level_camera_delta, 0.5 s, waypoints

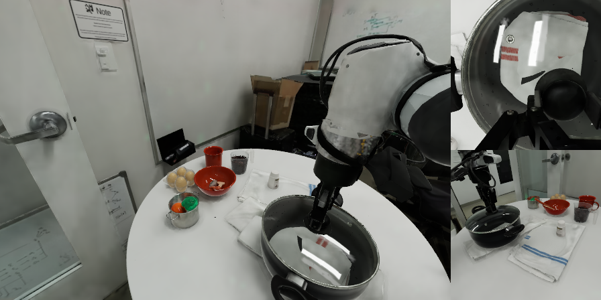R 212 328 308, 0 100 0, -62 1 -79, 47. Camera 480, 0 46 89, 100 -1 0

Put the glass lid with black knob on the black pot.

R499498500499500500527
